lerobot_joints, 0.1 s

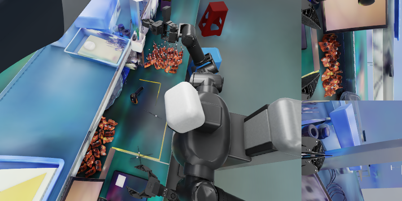R joints 9 -44 -62 -126 -80 55 -34, 438 -643 501, 86 -49 -13, -50 -85 -13, 1. L joints 73 6 8 -150 8 -2 -5, 272 238 218, 96 -12 -27, -13 -99 -2, 92. Camera 156 229 1109, 12 -46 -88, -97 -25 0
{"right_j1.pos": 8.6, "right_j2.pos": -43.8, "right_j3.pos": -61.6, "right_j4.pos": -126.3, "right_j5.pos": -79.8, "right_j6.pos": 55.3, "right_j7.pos": -33.6, "right_grip.pos": 2, "left_j1.pos": 73.1, "left_j2.pos": 6.0, "left_j3.pos": 8.3, "left_j4.pos": -149.7, "left_j5.pos": 7.9, "left_j6.pos": -1.8, "left_j7.pos": -5.0, "left_grip.pos": 100}

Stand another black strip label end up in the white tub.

{"right_j1.pos": 11.8, "right_j2.pos": -39.4, "right_j3.pos": -59.3, "right_j4.pos": -127.4, "right_j5.pos": -73.3, "right_j6.pos": 51.5, "right_j7.pos": -28.6, "right_grip.pos": 0, "left_j1.pos": 73.1, "left_j2.pos": 6.0, "left_j3.pos": 8.3, "left_j4.pos": -149.7, "left_j5.pos": 7.9, "left_j6.pos": -1.8, "left_j7.pos": -5.0, "left_grip.pos": 100}
